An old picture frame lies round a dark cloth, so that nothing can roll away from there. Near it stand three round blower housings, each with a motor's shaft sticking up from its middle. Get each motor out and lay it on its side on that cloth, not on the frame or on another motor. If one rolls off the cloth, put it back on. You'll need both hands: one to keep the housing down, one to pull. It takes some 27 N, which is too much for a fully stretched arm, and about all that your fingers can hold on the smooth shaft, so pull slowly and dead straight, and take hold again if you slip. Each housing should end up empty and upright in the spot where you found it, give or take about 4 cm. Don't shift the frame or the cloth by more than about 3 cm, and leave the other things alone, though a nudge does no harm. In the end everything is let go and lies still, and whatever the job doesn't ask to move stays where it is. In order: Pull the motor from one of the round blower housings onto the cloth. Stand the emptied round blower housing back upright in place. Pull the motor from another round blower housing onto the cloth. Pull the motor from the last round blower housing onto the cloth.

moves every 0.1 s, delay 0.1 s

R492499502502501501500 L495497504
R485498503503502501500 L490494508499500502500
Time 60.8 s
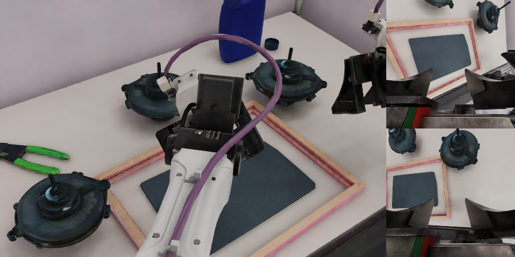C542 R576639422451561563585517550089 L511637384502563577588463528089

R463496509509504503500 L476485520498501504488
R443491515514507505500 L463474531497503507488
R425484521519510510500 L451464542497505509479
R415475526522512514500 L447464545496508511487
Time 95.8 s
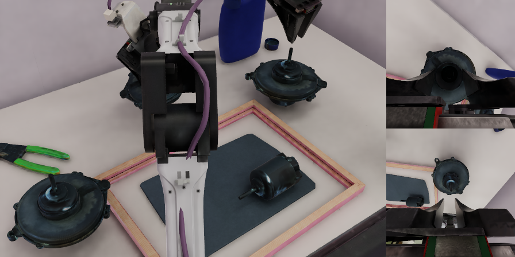C542 R555629467484597517574500567032 L476643455445565552549475583073

L497520497484495527490
L496522494485495526490
L494525492486495522490
L492525492488495518490
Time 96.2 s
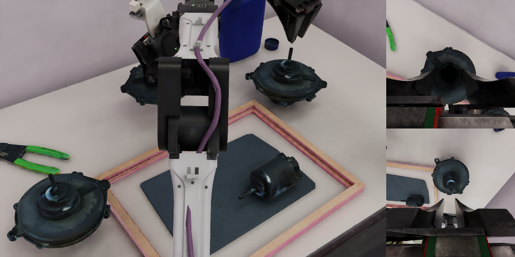C542 R555629467484597517574500567032 L478645457433557547552491585073

L492521494491496513490
L492518494493496510490
L494518495494497508490
L496522494493497506490
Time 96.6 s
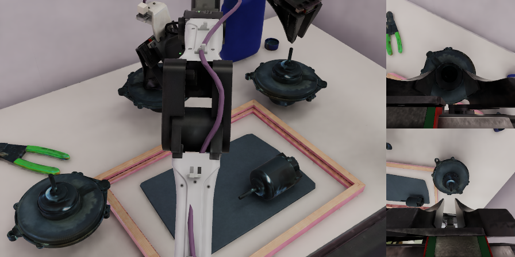C542 R555629467484597517574500567032 L477647457429554545552497585073

L497526493492497506490
L498529492491497505490
L498529492491497505490
L497527492492497505490
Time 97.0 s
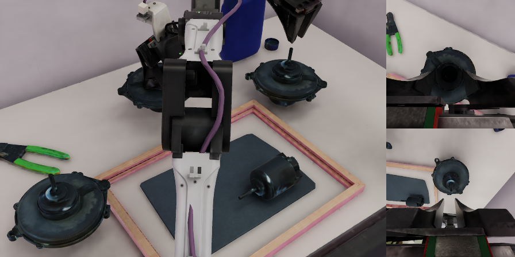C542 R555629467484597517574500567032 L477648457429554544552498585073

L497524492492497505490
L497522492493497505490
L498521492493497505490
L498522492493497505490
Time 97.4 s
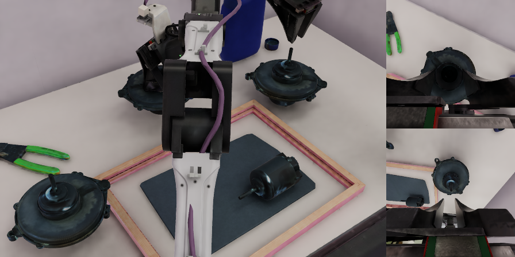C542 R555629467484597517574500567032 L477649457428554544552499586073

L498520492493498505490
L498515493494498504490
L498507494497499502490
L498501496
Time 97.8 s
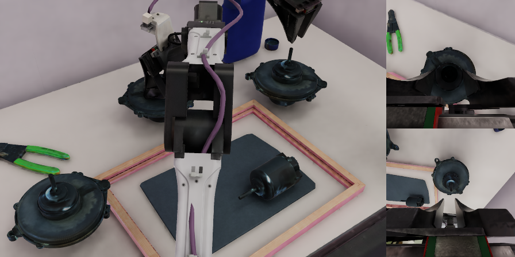C542 R555629467484597517574500567032 L477654455426553540550505586073

L498502497
L498502497
L498502497
L500500499499500500509
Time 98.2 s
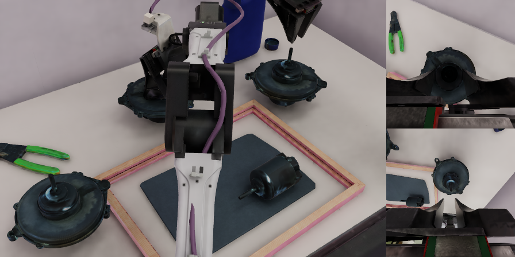C542 R555629467484597517574500567032 L477654455425552540550505587073

L501499501500501499500
L502499501500501499516
L501499501500501499516
L501499501500501499512
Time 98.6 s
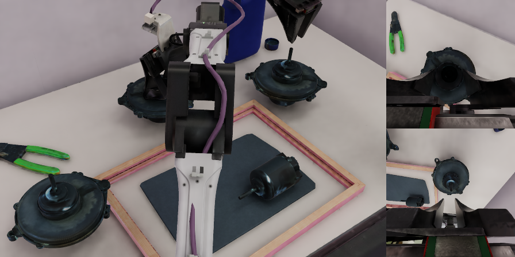C542 R555629467484597517574500567032 L477653455425552540550505587087

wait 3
L501495501
L501492501501501500500
L501481501502501502500
L501471501503501504500
L513463498507509509500
L526455495511517514500
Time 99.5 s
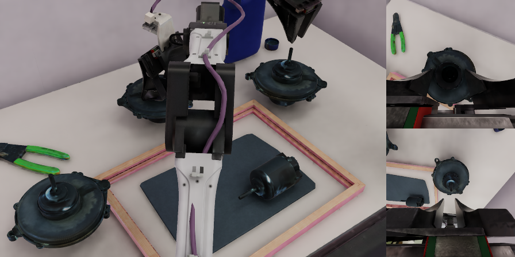C542 R555629467484597517574500567032 L477653455424551540550508586088

L549454493516527515500
L569452502521534514500
L582454512524536509500
L588456517523536504500
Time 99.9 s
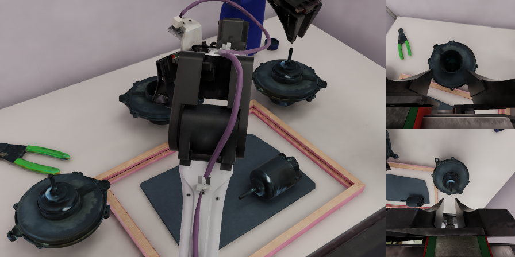C542 R555629467484597517574500567032 L492649446432538562571514569088

L591457519520534500500
L593459516516532497500
L595465515515528496500
L596472513513525496500
